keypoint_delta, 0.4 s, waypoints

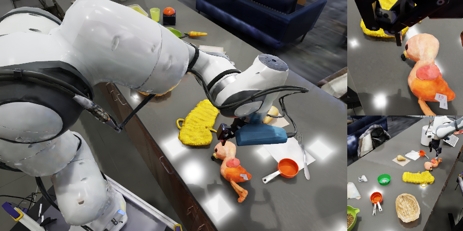R 219 614 365, -2 100 -2, 100 2 7, 88. Camera 781, 0 78 63, 100 0 0

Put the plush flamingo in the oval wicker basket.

R499496496510502503500497507
